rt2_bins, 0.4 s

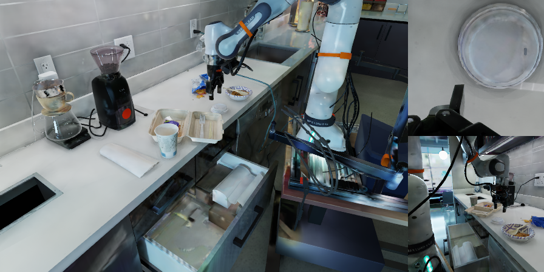R 486 -9 74, -5 2 -100, 17 99 1, 85. Camera 173 1139 630, 26 -79 -56, -95 -31 0

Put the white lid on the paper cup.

0 128 130 114 128 127 129 0
